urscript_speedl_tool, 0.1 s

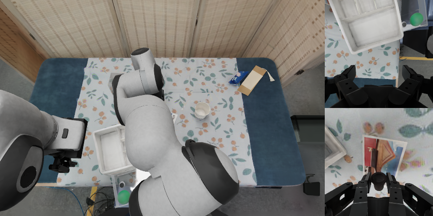R -17 802 322, 21 92 -33, 31 26 92, 27. L -273 546 93, -3 100 0, -1 0 -100, 85. Camera 864, -1 92 38, 100 1 0

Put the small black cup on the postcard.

speedl(in_tool([0.000, 0.000, 0.000, 0.00, 0.00, 0.00]), a=5) # right
rq_move(255) # right
speedl(in_tool([0.000, 0.000, 0.000, 0.00, 0.00, 0.00]), a=5) # left
rq_move(0) # left
